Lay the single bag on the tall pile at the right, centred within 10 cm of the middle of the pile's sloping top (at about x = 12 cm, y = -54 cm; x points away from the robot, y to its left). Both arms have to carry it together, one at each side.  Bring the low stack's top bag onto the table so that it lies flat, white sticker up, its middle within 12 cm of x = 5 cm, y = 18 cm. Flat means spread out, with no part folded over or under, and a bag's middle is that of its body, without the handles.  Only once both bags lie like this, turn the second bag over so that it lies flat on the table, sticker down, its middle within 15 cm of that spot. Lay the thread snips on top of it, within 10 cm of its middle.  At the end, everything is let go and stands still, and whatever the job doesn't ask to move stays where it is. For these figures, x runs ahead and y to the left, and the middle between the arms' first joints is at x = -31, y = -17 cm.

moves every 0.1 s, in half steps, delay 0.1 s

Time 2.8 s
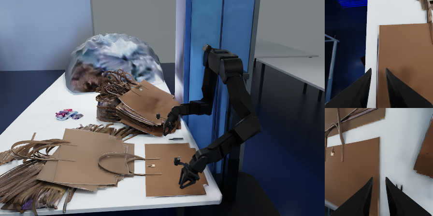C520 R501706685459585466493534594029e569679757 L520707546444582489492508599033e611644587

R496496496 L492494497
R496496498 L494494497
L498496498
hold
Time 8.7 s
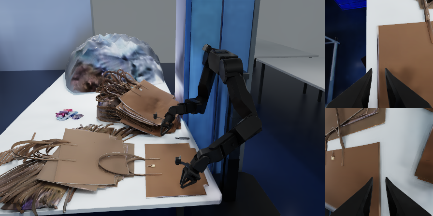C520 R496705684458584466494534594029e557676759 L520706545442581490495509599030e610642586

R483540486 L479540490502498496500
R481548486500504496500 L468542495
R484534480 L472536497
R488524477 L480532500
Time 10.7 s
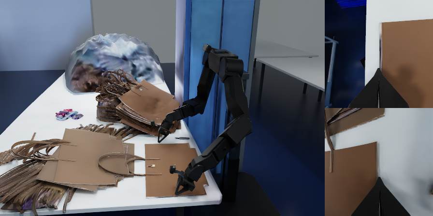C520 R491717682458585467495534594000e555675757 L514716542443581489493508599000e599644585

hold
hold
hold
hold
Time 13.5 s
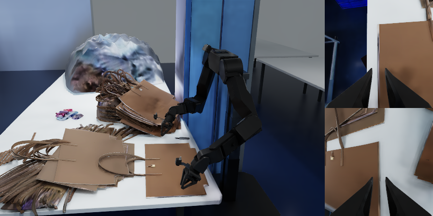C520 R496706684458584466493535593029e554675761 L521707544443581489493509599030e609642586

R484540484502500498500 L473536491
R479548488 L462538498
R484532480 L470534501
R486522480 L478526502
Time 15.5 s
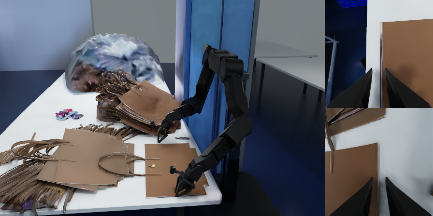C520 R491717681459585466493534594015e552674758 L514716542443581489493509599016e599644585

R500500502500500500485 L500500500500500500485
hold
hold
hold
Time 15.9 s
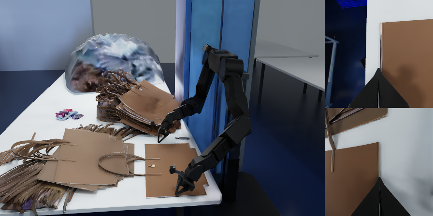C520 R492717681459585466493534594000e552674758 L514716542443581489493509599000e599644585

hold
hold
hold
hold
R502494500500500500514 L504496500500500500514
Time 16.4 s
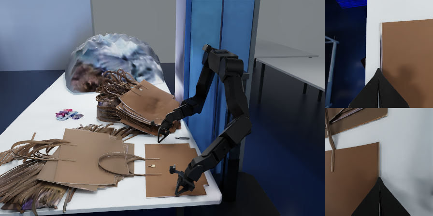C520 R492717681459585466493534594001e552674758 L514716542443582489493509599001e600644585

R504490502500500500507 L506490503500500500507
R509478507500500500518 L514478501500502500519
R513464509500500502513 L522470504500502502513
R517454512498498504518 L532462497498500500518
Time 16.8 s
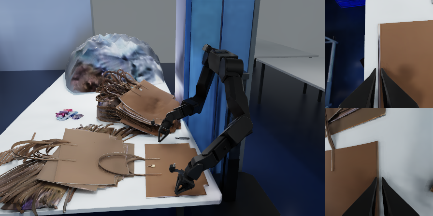C520 R493713682460585467495534594022e552674760 L516714545444582491494507600022e604644586

R520454518498498502510 L532454501498500502511
R518464516500498502506 L523454494496502502506
R513472507 L517460492494502501500
R510486503 L507472491
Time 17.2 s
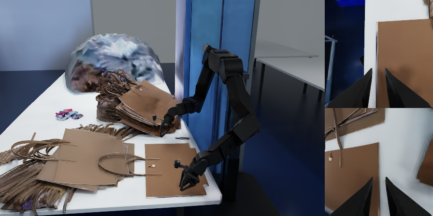C520 R496707684460585467494534594029e551673762 L520708545444582490494507600030e609643586

R504492504 L507484493
R501498506 L507490491
R501500506 L507492491
R501500506 L507490491
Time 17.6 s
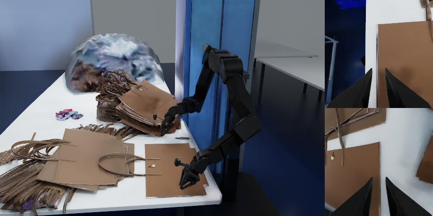C520 R496706684460585466494534594029e551673763 L520708546443582490494508600030e611643586

R501500506 L507492491
R502500504 L505492490
L503494494
hold
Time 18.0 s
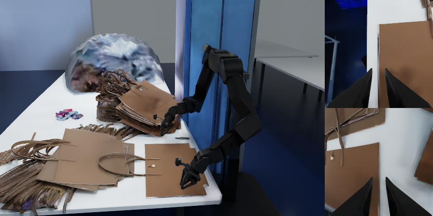C520 R496706684459585466493534594029e551673763 L521707544443582489494509599030e611642586

hold
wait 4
R501518492 L484514498
R504534482498502500500 L468528497
R504548478 L456542495
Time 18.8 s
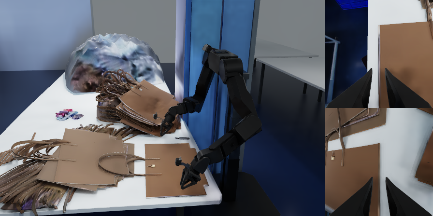C520 R496707684456583466492534594029e552674762 L519708543443581488494510599030e608642585

R505556474501502494500 L452548499
R495540473 L466548500
R490530479 L475548507506500497500
R491522487 L485540510
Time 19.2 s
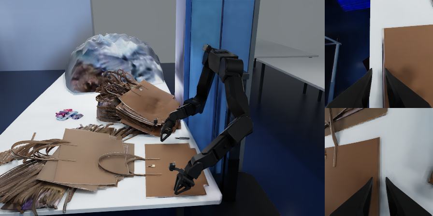C520 R496716681457584467492533594029e554675760 L513713541442581488494510599030e599643585

R493518491 L487530507
R495510487 L491524511
R497506488 L491520513
R499506490e489496493 L490516515
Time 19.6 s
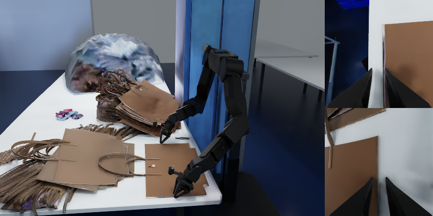C520 R495718681457584467493533594029e554675759 L513716540443581488493510599030e596643585

R499506490e488496495 L488512515
R499508494 L488510515
R501508494 L488510515
R501508494 L486510515
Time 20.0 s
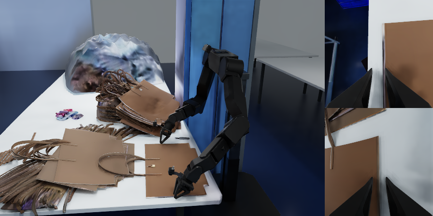C520 R495718681457584466494534594030e554675759 L512717540443581488493509599030e596643585

R500508498 L491508511
R500508498 L496504504
R500508498
R500508498
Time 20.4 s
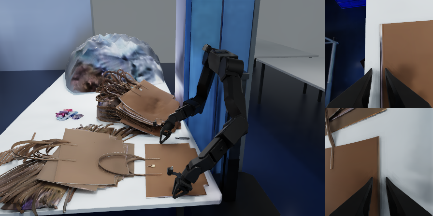C520 R495718680457584466494534594030e554675759 L511718542443581489494509599030e595643585

R500508498
R500508498
R500508498
R500508498
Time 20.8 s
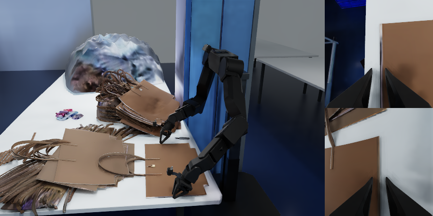C520 R495718680457584466494534594030e554675759 L511718542443582489494509599030e594643585

R500508498
R500506498500500498470 L500500502500500500471
R500506498500500498470 L500500502500500500471
R498502500500502498484 L500498496498498502485
R496498502500502500492 L503496490498498500492
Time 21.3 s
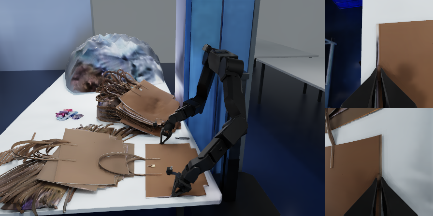C520 R496718679459584466493535593009e554675758 L510718543443581491495508600009e594644586

R496500504502502500492 L505496490498498500492
R498500504500502500492 L503494490498498500492
L505496490
L503494490
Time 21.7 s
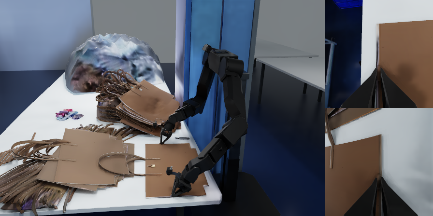C520 R496718679459585466494535594009e553674758 L510718543443581491495508600009e595644586

L503494490
L503494490
R498488498 L503484494
R498478498 L502474496
R499454494 L502454504
R499434490 L505438511
R496410479495498508492 L500420516498504504492
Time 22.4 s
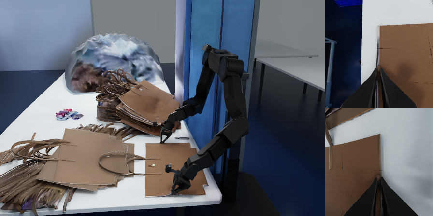C520 R496715680462587469498533595009e552674757 L510713545445583490494508599009e598644586

R500400476493498509492 L493412525497506506492
R504396476491500509492 L485406533495508508492
R508392481491500509492 L484404539495510508492
R507394491491500513492 L482406538495510508492
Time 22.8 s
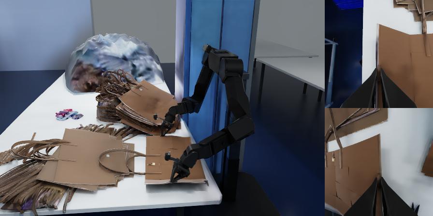C520 R498700679461587470501533594009e546671757 L508698552443582492497507600009e604645587

R506398503492502515492 L484412535495510508492
R512412523496504516492 L482420538499510512492
R513420531498502518492 L482424540503510514492
R518434544500504522492e481488530 L483434548506510517492
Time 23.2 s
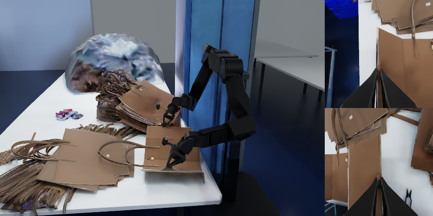C520 R500685683453584472504534594009e539667758 L503684561438578497503505600009e606645587

R519442552503504524492e488492535 L482440552510512519492
R532460558504508519492 L485448563514514520492
R529468565508506521492 L487456563514514520492
R532472564506510519492 L485454565514516522492
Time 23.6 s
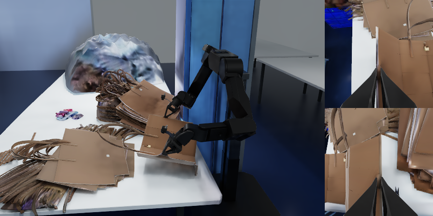C520 R503675698434573483503525597009e546670764 L497673575427567513513494599009e606648589

R541476567501516512492e639560513 L487456563516516520492
R532460560500512516492e605536511 L485452563516516520492
R526446555498512520492 L481448562516516520492
R528450559500514520492 L481448566516518520492
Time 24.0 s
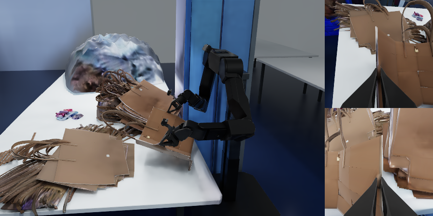C520 R509670710425566494510520597009e567678768 L494667588422555530525483595009e605651592

R526454563504514521492e588516509 L479444566516518522492
R525458567506514521492e598514508 L481448570516520522492
R533462570504516517492 L480452572516520520492
R511448566508516515492 L470452571516516516492
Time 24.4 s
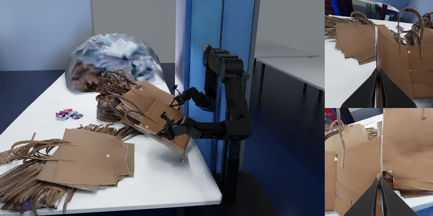C520 R513663723417556508518513597009e580680769 L490659602421540547539475588009e600654595

R491442567515516512492e548504483 L462448572514514516492
R468436573522518504492e530506459 L448448577511512511492
R460434578521524496492 L438452576510506505492
R436422578524524499492 L427446579507504507492
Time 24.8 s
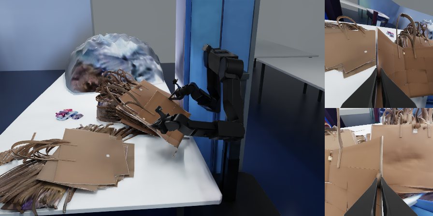C520 R507655736420554526528496596009e583680764 L481655616424535554545468584009e591657599

R424412576532522499492e449498414 L425442581507502507492
R430420575528526497492e450494400 L425446579508502505492
R434428576525526495492 L427450581508502505492
R427426579533524495492 L427454579508502503492
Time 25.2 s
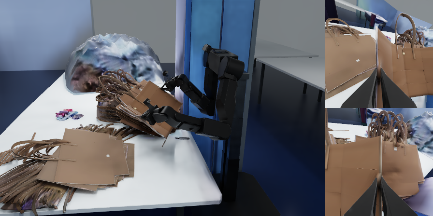C520 R490638752428546553542468585009e568678752 L463646634423530557546464581009e573660607

R423426580537524496492e401474486 L428456575510502503492
R425432579537522496492e408470494 L426464571508500501492
R428434577535522496492 L426468573508500499492
R430436577533520493492 L432470575508502499492
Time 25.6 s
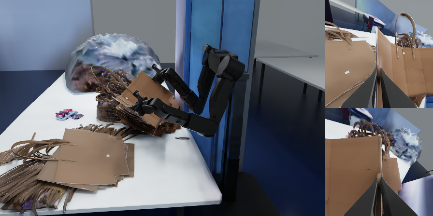C520 R475625767439533572550445567009e551673752 L449640650424527559546459579009e557659617

R433436585533520493492e423464526 L436470574508500499492
R454452594519512494492e450474513 L458482576507500495492
R470476591499500492492 L477490584503500490492
R494488600485494492492 L501500591499498488492
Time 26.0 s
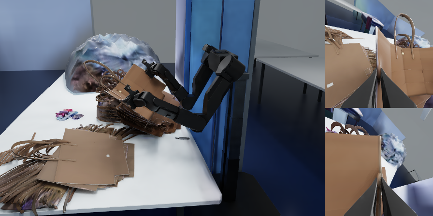C520 R465620780444529578548435559009e540668756 L440639664425530559542454578009e547658627

R508490615476492496492e479488526 L516496596497500490492
R522486621474494497492e475484511 L524486599499502494492
R524488613470494499492 L526494595499500492492
R522488617472496497492 L526502593497498490492
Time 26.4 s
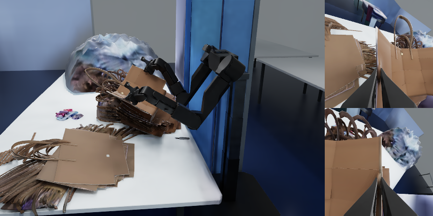C520 R464622800439549562535446577009e534664760 L442640684428540557536452580009e543660639

R523490627474496495492e448458535 L528500597499498490492
R517496622473496493492e425436504 L530504598499500490492
R510504612467496492492 L528508595499500488492e489498543
R508514597470496495492 L524520579499500490492e493498525
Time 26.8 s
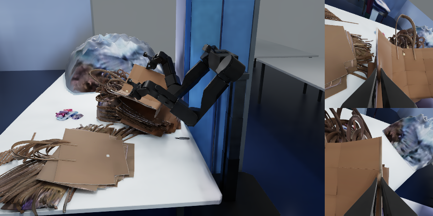C520 R467623822440564548526459587009e523654763 L447642705432549555530450581009e540660651

R511524588472498497492e436422513 L523528567497500494492
R515546564484500498492e474468515 L519550546499500494492
R516556544490502499492 L520566536e520516498
R517566528 L517594510499498492492e529520477
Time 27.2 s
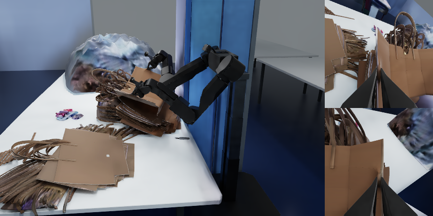C520 R468629834439570537524472593009e514645764 L449645718431547555531450581009e540661656

R521572528 L517598496495500491492
R520568524e527530507 L512596483497500490492
R514566518499498494492e520524502 L516594486499502490492
R509558513494498495492 L514588483499502492492
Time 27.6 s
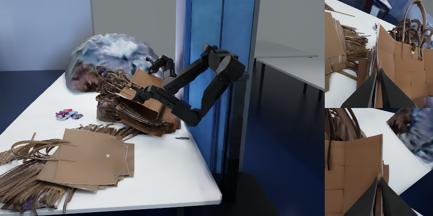C520 R471640840439569539526472592009e519650766 L449657716430548553529451582009e543663653

R507558513498496496492 L512584479499500492492e520510464
R505556509499496494492 L510574479499500492492e514506463
R505552507499498494492 L512570479495502493492
R504530504 L510546485501500494492
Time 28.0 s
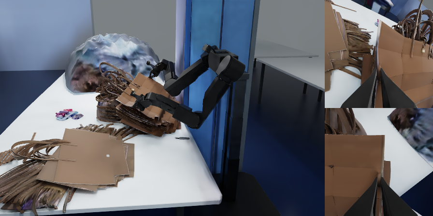C520 R471649843439571537525473593009e523654768 L448668713431550553529452583009e545664649

R504512500 L513530491501500494492
R502502498502498498522 L511520493500500496522
R502502498502498498522 L511518493500500496522
R502500500502498498517 L511518493500500496518
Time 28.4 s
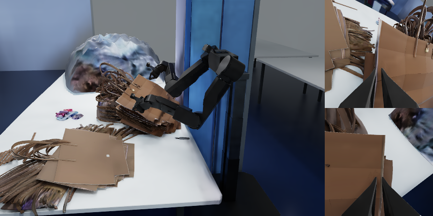C520 R471650842440571536524473593028e524655768 L449669713432550553529452583028e546664648

L511518493
L509514495
L504508496
hold
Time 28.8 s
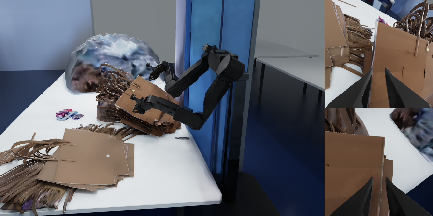C520 R471651842440571536523473593029e525656768 L450671713433551553528451582030e547665648

hold
hold
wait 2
R496490498 L501496494498502500500
R490480495 L501492490496502500500
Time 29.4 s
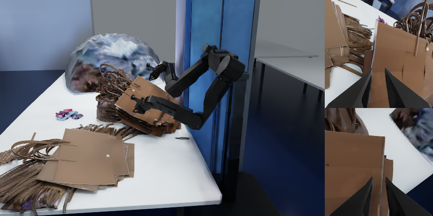C520 R471651842440572536523472593029e524655768 L450672713434552554528451582030e547665647

R479460486 L498484480490504501500
R470442479502498504500 L497472476485508505500
R462444460505490507500 L494470465479512506500
R462462440508484503500 L486458456477514508500
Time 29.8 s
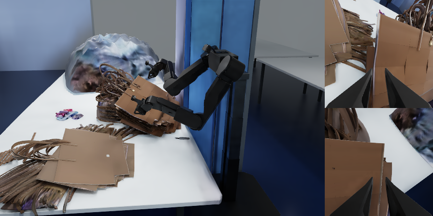C520 R467644840439571536521471593029e521653766 L453673709439559553532456584030e546663643

R466484418510478501500 L479460448473516509500
R469494410512474503500 L482472444469518509500
R473500409514474503500 L480488438465518506500
R477506409514474501500 L477498433465518506500
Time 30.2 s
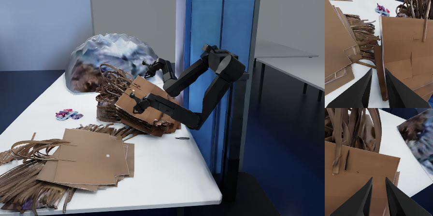C520 R461643823434569530505464593029e522654759 L452670699444567550545474585030e541657633

R476502407514474501500 L475506429463518506500
R474500407514474503500 L476514423461516504500
R478502407514472503500e538532484 L476514423464516502500
R483506408512470503500e541534494 L474512425464518502500
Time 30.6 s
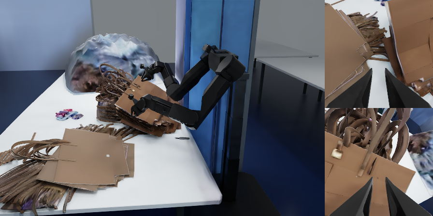C520 R455644805427565522488456589029e528659754 L450674687450576541559495581030e538648623

R487510412512470501500 L474512425461518504500
R487506410510470503500 L474512423461516504500
R484502406508470505500 L476514423464516502500
R486502406508470505500e536526520 L476514423464516502500
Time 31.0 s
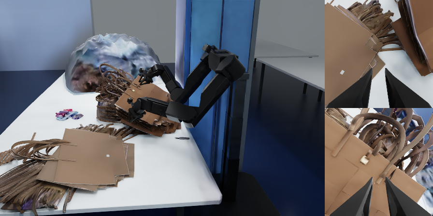C520 R452646785422562509469449580029e535665754 L448680673455586526572518567030e534639616

R488506406508468505500e540528536 L476516421463516504500
R491520415516468500500 L480520423465516504500
R489510431512474501500 L484528424466516502500
R486504420510470503500e512508539 L486534424466516502500
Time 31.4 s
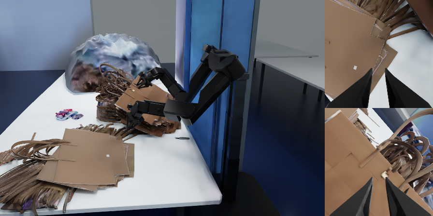C520 R450647766419559494454443569029e541668758 L446687660456589511580533550030e532633612

R489508414508468503500e513506548 L488538426468514503500
R494522421512468499500 L492540427470514501500
R492516421508472499500 L493540431472512501500
R491508415508470503500e492494533 L491538431472510503500
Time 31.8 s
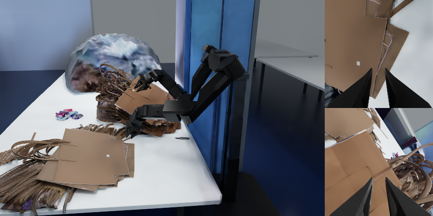C520 R449649751421558481443440556029e541669763 L447697650456590500584541535030e531631611

R491506413506470503500e490490541 L492530443476510503500
R494516421510468501500 L493522451480508502500
R493516431508472501500 L490508463486506503500
R493510437508476501500 L487500469490502503500
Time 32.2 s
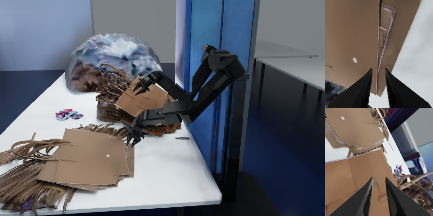C520 R448651732426557465433437538029e540667767 L448706642456589492586545522030e530630612

R493502469506488503500 L484490478494500503500
R490494495e488490517 L484484484
R493494507 L483480488
R495496508 L483480490
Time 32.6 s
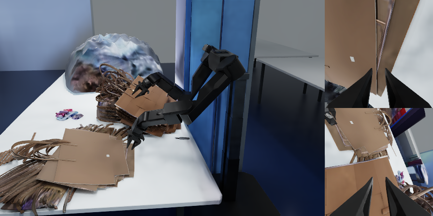C520 R448652729427557464432435535029e539666768 L448706641456589491587545522030e530630612

R496494502 L483480490
R496494502 L487486491
R496494502 L494494495
R496494504
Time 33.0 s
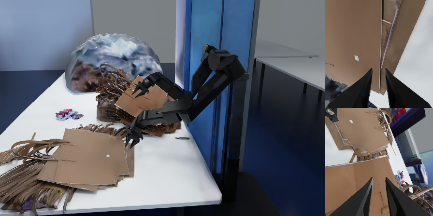C520 R448652729427557463432435535029e538666769 L446704640454588490586547522030e529629612

R498496502
hold
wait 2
L493512493498502500500
L487524489
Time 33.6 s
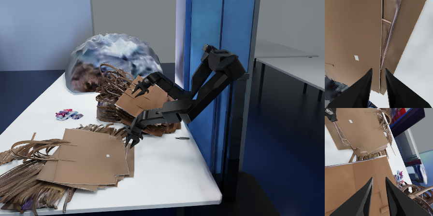C520 R447651729427557464432435535029e538666769 L446706637454588490586547520030e529628613

L483532486
L478534498500502500500
L478526514
L483520512
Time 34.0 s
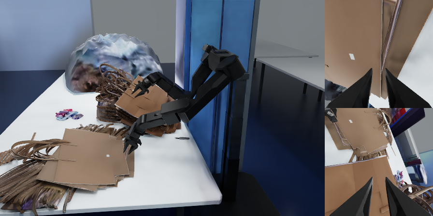C520 R447651729427557464432435535029e538666769 L443712634455588490586547520030e526628616

L487514509
L493512509
L495510514
L496508520
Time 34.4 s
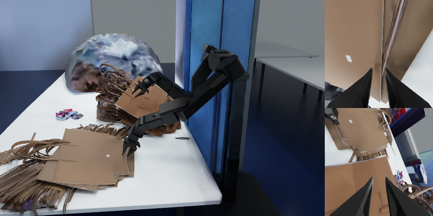C520 R447651729427557464432435535029e538666769 L442714633455588489586547520030e525629619

L496504520
L496500522
L496500520
L498500520
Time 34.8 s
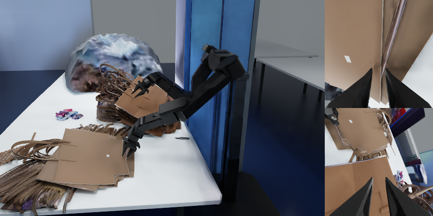C520 R447651729426557464432435535029e538666769 L442715633455588489586547520030e524629620

L498500520
L498500518
L499500514
L499500506
